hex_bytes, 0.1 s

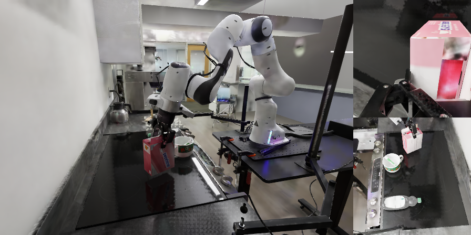R -79 315 681, -27 95 15, 57 29 -77, 70. Camera 479, 0 29 96, 100 0 0

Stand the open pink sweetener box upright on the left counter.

7F68017F8800800800672
